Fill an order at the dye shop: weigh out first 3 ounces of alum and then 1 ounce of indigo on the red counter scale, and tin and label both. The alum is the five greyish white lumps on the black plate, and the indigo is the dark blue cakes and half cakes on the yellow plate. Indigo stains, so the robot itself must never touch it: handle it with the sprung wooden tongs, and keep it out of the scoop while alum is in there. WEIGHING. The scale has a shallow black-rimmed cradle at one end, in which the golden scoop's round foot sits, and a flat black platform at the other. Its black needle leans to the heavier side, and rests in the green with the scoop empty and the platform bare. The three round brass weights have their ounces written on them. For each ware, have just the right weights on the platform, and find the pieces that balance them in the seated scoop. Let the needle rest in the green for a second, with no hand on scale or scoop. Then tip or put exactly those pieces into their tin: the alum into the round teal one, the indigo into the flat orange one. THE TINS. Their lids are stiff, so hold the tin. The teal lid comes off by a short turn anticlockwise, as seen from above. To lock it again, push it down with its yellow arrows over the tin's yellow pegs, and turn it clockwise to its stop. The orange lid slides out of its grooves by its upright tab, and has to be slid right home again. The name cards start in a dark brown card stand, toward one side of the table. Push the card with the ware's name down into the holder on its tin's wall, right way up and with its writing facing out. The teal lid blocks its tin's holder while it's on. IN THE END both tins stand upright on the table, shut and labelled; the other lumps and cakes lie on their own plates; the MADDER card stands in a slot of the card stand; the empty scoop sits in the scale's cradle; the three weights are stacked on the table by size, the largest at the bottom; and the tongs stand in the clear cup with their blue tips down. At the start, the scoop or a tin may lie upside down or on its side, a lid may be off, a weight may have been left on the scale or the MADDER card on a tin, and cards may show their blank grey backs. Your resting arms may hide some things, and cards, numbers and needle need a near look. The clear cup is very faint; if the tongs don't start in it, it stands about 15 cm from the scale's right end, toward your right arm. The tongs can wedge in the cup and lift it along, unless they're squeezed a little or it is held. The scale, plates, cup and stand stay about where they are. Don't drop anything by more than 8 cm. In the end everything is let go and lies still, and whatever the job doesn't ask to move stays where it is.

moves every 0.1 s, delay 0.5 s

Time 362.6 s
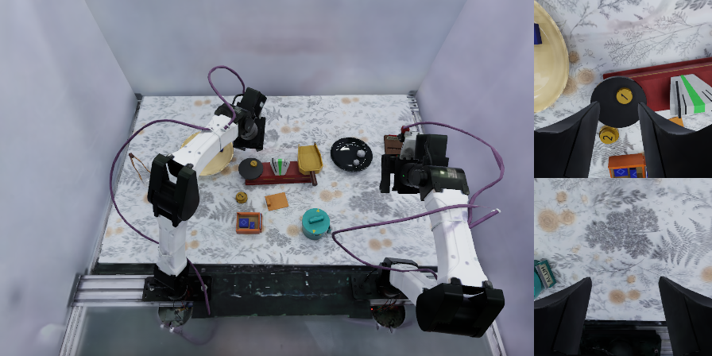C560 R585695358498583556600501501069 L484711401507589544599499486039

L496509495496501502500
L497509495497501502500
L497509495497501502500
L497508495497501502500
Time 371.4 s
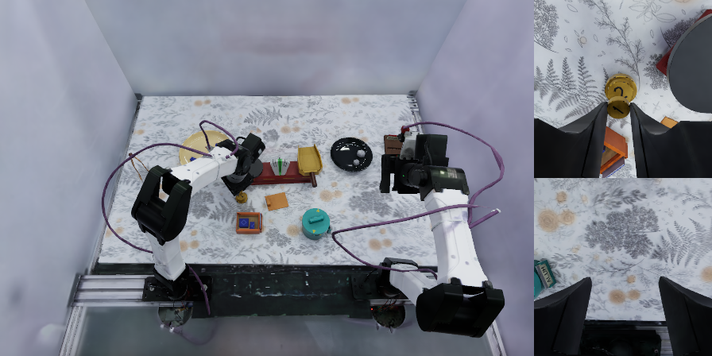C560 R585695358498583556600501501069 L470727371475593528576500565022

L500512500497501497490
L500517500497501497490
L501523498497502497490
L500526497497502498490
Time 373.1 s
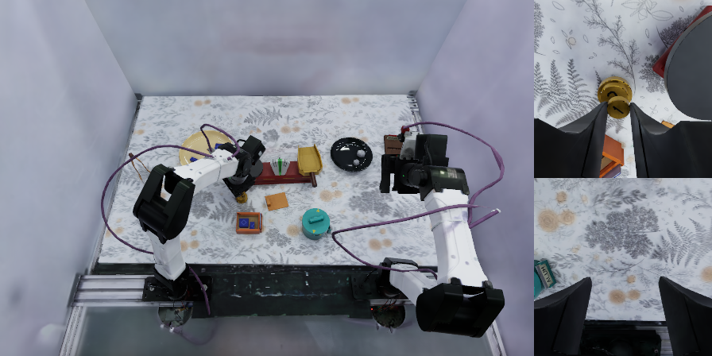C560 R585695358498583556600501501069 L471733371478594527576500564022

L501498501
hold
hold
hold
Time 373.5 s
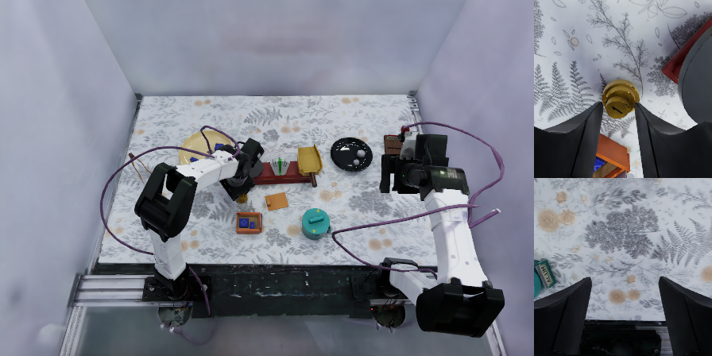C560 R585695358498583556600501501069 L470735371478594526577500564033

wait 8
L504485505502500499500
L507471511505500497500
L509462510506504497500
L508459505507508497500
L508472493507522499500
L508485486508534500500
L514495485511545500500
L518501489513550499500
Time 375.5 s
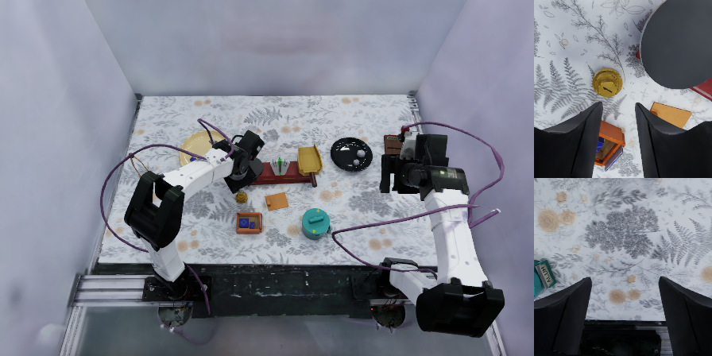C560 R585695358498583556600501501069 L473724370488592538589493545033

L535490503521556492505
L536489502521557492505
L537489500521557491506
L535489500521557491500
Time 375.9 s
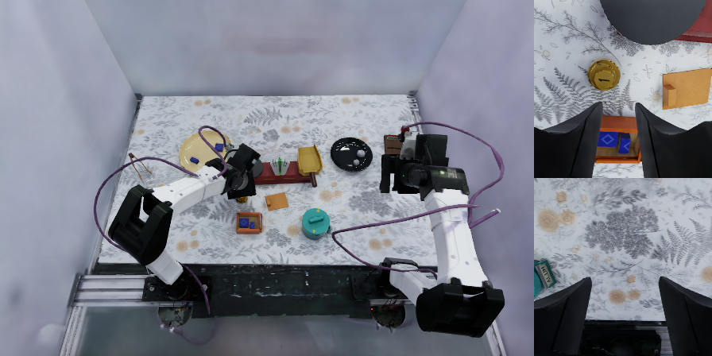C560 R585695358498583556600501501069 L478725367510588547599489501033

L535487503522556490500
L536485505523556490500
L534491504522552490500
L531498502519548491500
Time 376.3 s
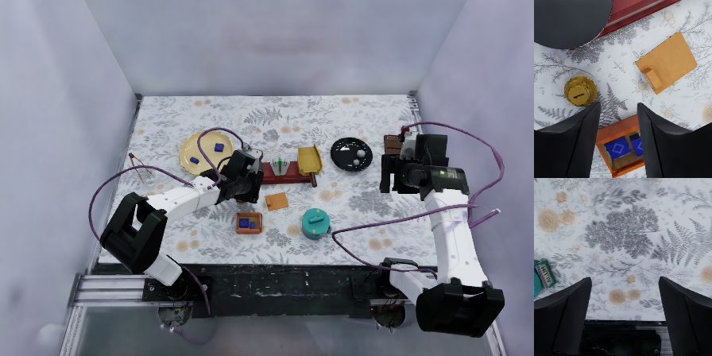C560 R585695358498583556600501501069 L486725366537581546587488452038

L522507499514536492500
L515512496509526493500
L511507497507516493500
L508504497504511494500
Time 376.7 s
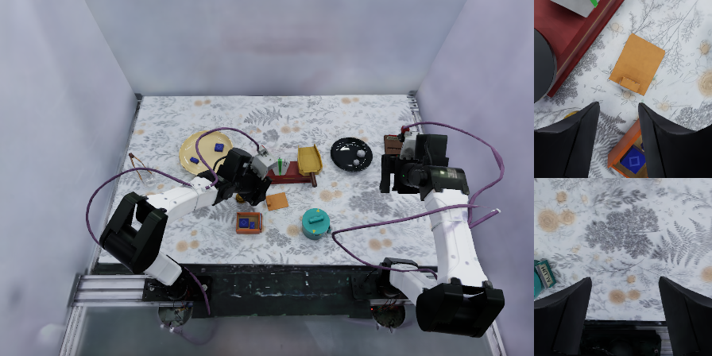C560 R585695358498583556600501501069 L493723365561572534554494416040

L505503497503507495500
L505501499502506495500
L504502499502505496500
L504502498501505496500
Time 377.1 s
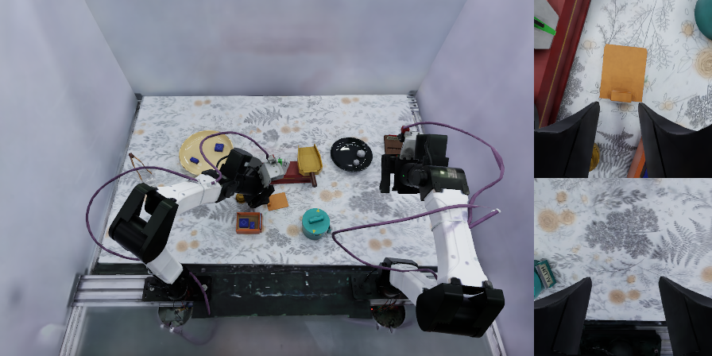C560 R585695358498583556600501501069 L497727364570568522531499405040

L503502498500504496500
L502502499500503497500
hold
hold
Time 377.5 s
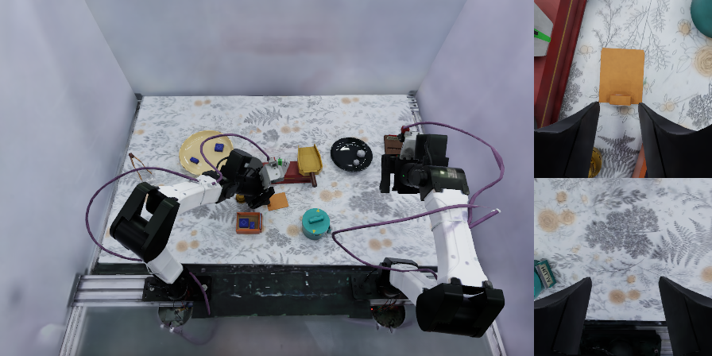C560 R585695358498583556600501501069 L497727364571567521528501404040

hold
hold
L499506500
L499512501
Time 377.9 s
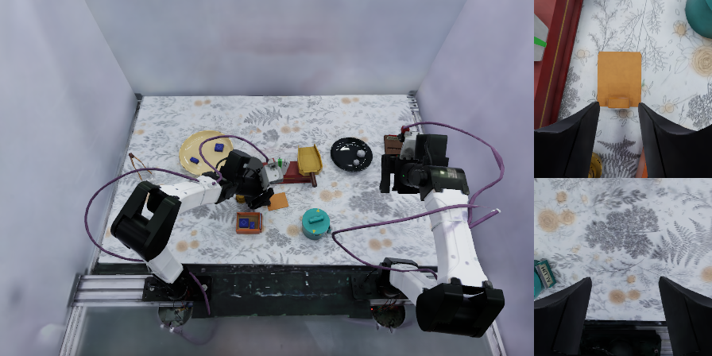C560 R585695358498583556600501501069 L498728364574565519525500403040

L499518501
L499521501
L500516502
L501511503
L502504504
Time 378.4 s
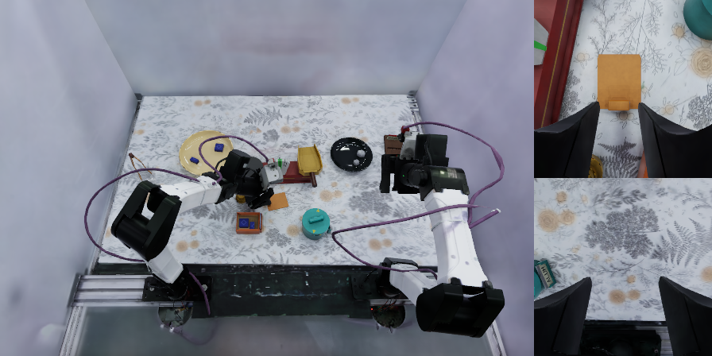C560 R585695358498583556600501501069 L498728364575564519524501403040

L501501504
L501499503
hold
hold
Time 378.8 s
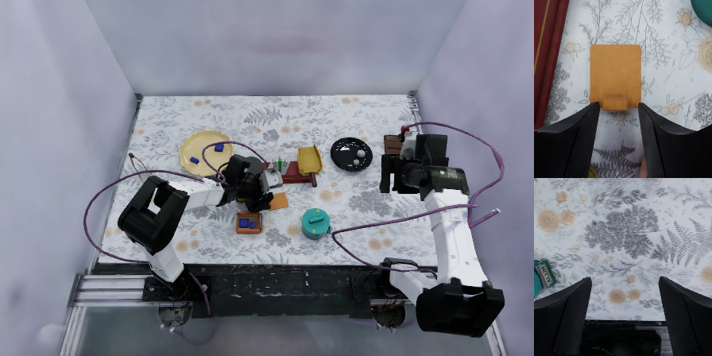C560 R585695358498583556600501501069 L498735363574565517524499403040

hold
hold
hold
L499500501500499501460
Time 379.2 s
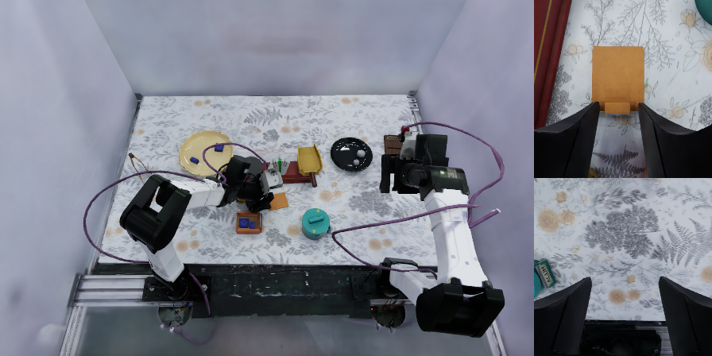C560 R585695358498583556600501501069 L498735364574564518524500403040

L499500501500499501460
L499500501500499501473
L499500501500499501475
L499500501500499501475
L499500501500499501475
L500500501
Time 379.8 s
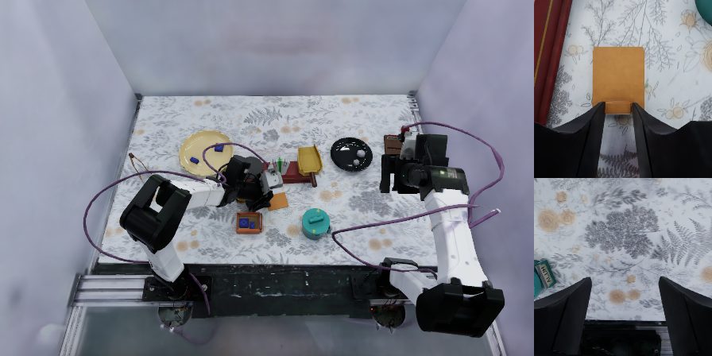C560 R585695358498583556600501501069 L498735364574564519524500403025

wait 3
R488499499502495501500 L503483506502500499490
R476498498504489502500 L507466511505500498490
R455500495507480505500 L497450513505501500490
R437503492509471508500 L488436513505502501490
R426509492510466511500 L464440513505506505490
R423511493511464512500 L442454513503509510490
R423514495511464512500 L427474501499513512490
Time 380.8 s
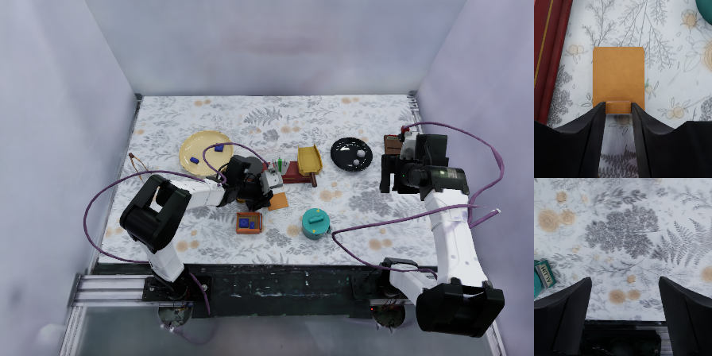C560 R584695358497582557600501503069 L498735365573565519525500403025

R423514497512464513500 L423486486495517512490
R423516498513465513507 L428498459492521506490
R422517499513465513507 L435504440490523500490
R421517499513464513509 L449506425492520495490
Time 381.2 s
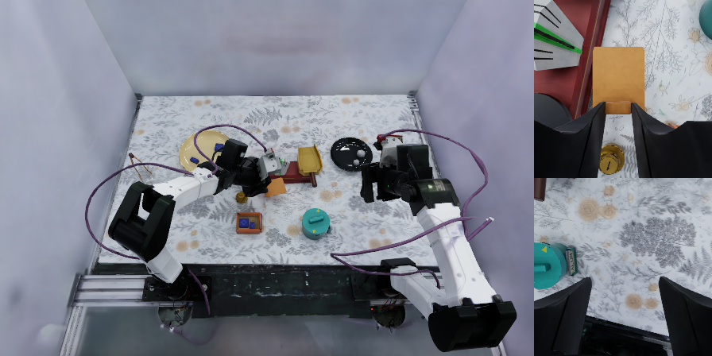C560 R565697354474577558594507533069 L491717373571566525526509404025

R421514499514464514500 L462505417494517492490
R422516499515464514507 L479506422497514491490
R422515497516464515505 L489505434499511490490
R422513496517464517507 L499508455499508491490
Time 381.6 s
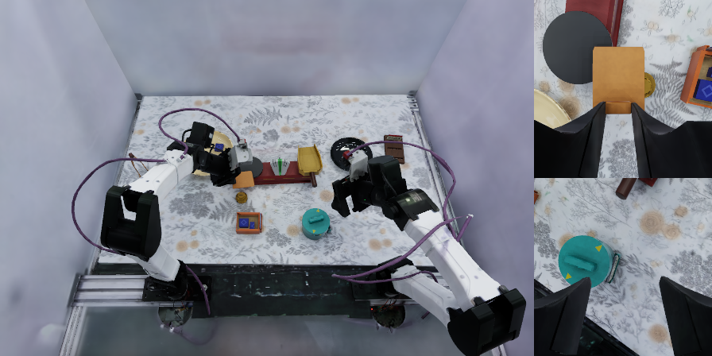C560 R543704350447569550576512564075 L465716372563576516517507402025

R422514496517464518500 L504511470497506491490
R422511498519465519506 L508506483498504492490
R421506501520466520500 L509501489498503492490
R431503502518472519500 L509499491498501492490
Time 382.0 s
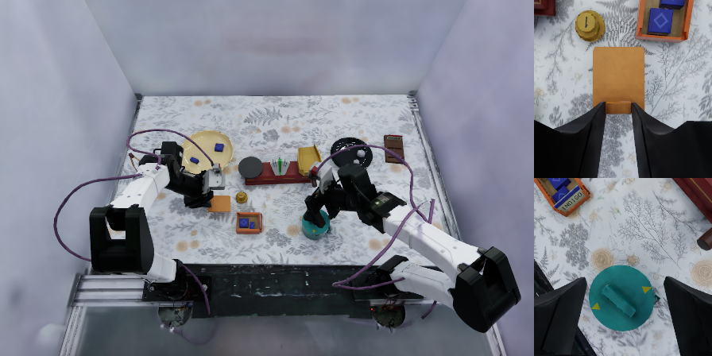C560 R522715347428562531550514586082 L451720352564577506506503400025

R440499504517477518500 L509498492498501492490
R460497501513485514500 L509498492497500492490
R477502495509489510500 L509498492497500492490
R487498495506493507500 L509498492497500493490
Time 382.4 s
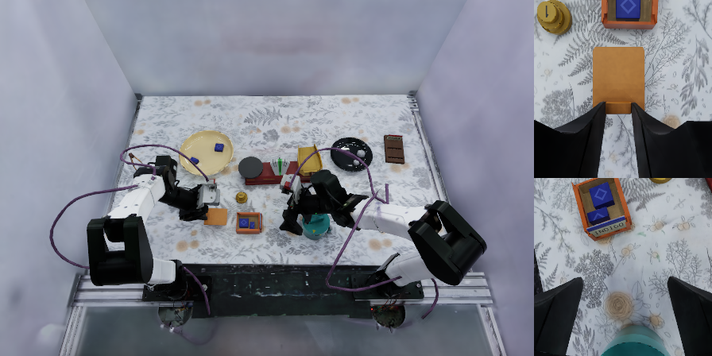C560 R503727345416553510520512597089 L450723346565576503502502400025

R491495496505494506500 L507498494497500495490
R494496495503495504500 L505498495498500496490
R495497493502495503500 L503499497
R497499493502496502500 L501500498
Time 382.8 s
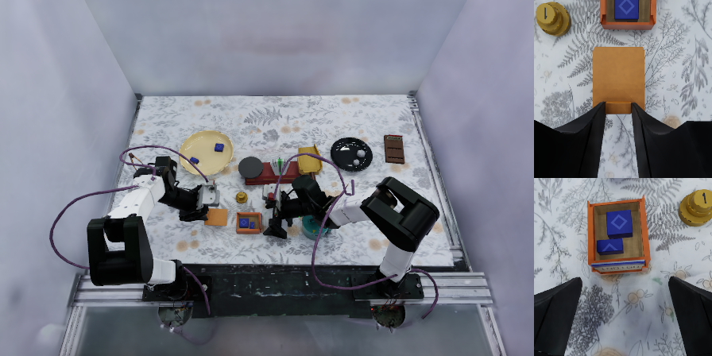C560 R491733345411545501504506600089 L451723346567575503501503400025

R497499493502496502500
R498500494501496501500
R499502495
R501503496
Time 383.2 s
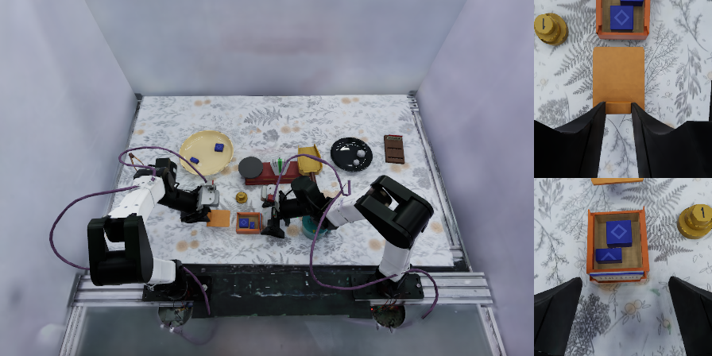C560 R490732345409542501503503600089 L452723344570571502501501400025

R501502498
hold
hold
hold
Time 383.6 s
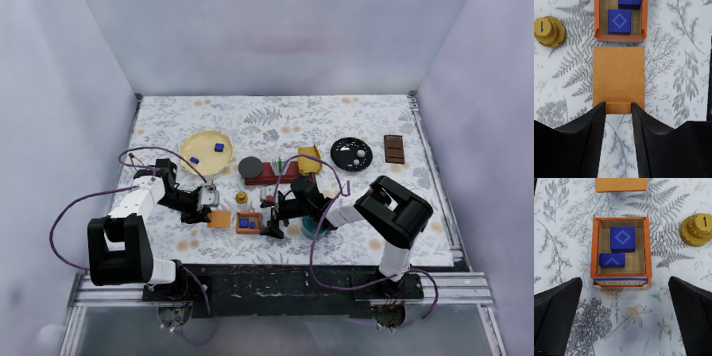C560 R489731344408540499499501600089 L453723344571571501502501400025

R495500502500501501500 L501502500
R490499504501501501500 L502503500500501501490
R486502504 L504504500
R484502506 L506505502500501500490
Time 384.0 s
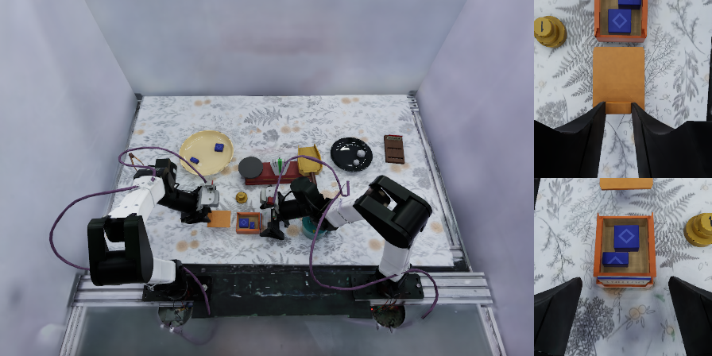C560 R489731344409540498498501600089 L453723344571571501502500400025

R482500510502503503500 L507505503
R480496514503504503500 L507505504501501500490
R481494515503504504500 L506502504
R481493514502504504500 L505501505
R485491513502505504500 L504500504
R488491512502505503500 L503500504
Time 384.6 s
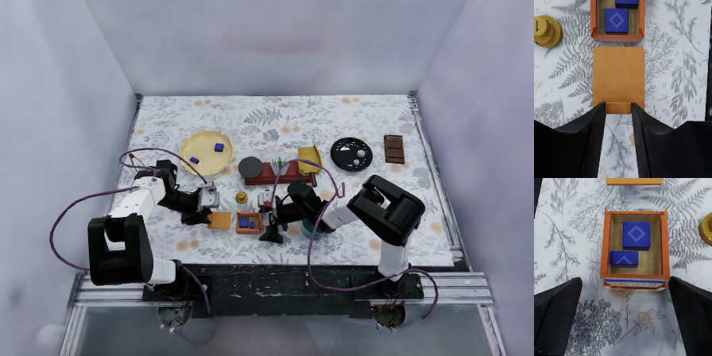C560 R487736341409542495495503600089 L453724343571571500501499400025

R491490512501505502500 L503500503
R492491512501504502500 L503500503
R492491512501504502500 L503500503
R492491512501504502500 L502500502
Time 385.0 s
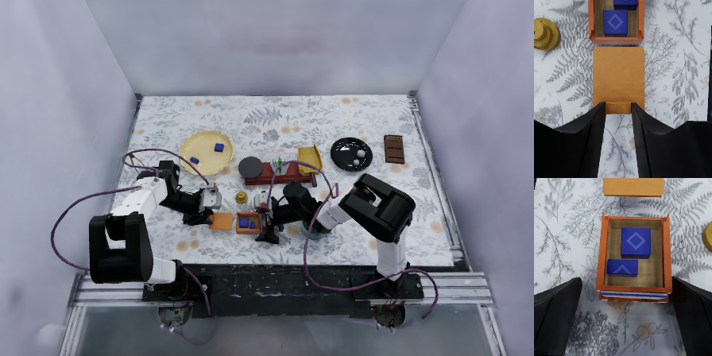C560 R484737342409541495495501600089 L454725343571571500500500400025

R493492511500504502460
R496495507500503501460
R499498503499502500460
R500500501500501500460
